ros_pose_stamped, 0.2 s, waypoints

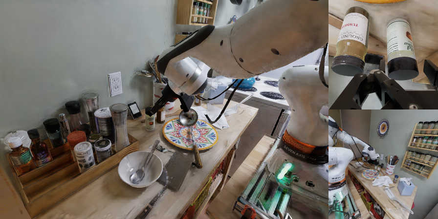R 532 210 102, 55 27 -79, -44 90 0, 63. Camera 28 646 459, 62 -63 -46, -69 -72 5
pose: {position: {x: 0.5319, y: 0.2103, z: 0.1019}, orientation: {x: -0.212, y: 0.923, z: 0.072, w: 0.312}}
gripper: {position: 0.0627}

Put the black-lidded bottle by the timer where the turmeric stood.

pose: {position: {x: 0.5317, y: 0.2104, z: 0.1021}, orientation: {x: -0.213, y: 0.923, z: 0.072, w: 0.312}}
gripper: {position: 0.0592}
